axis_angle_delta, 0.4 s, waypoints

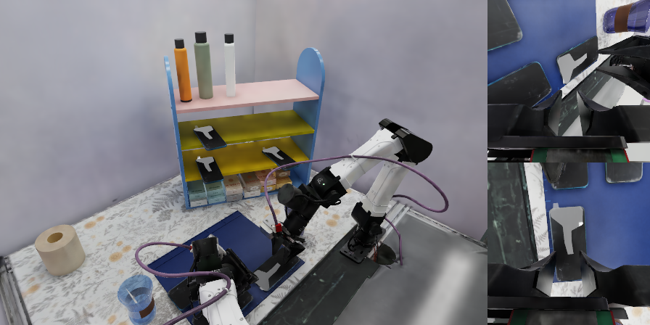R 130 -11 63, 11 66 -74, 99 -10 5, 38. L 130 111 70, 22 -74 -64, -22 -68 70, 26. Camera -201 457 750, 60 -59 -54, -70 -71 0

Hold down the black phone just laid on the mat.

right position: 0.5 2.0 -0.6; rotation: 0.66 0.27 0.70 8.9; gripper: 3.9
left position: -0.4 0.0 -1.9; rotation: 0.30 0.82 0.49 12.2; gripper: 2.5
